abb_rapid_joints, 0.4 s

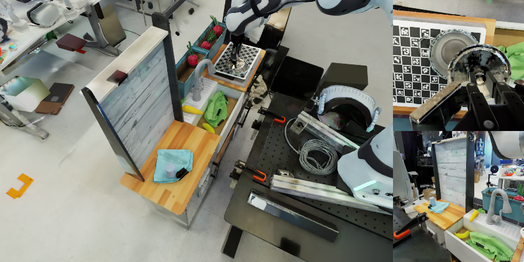R joints -38 61 5 -74 -8 133 -38, 590 -415 134, -5 0 -100, -14 99 0, 17. Camera 323 494 854, 27 -49 -83, -88 -48 0
MoveAbsJ [-38.3,61.3,5.0,-73.6,-7.9,132.9,-38.2], vmax, fine, tool0;
g_MoveTo 17.2;

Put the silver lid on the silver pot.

MoveAbsJ [-40.5,65.7,4.6,-68.7,-7.9,132.7,-40.7], vmax, fine, tool0;
g_MoveTo 0.3;
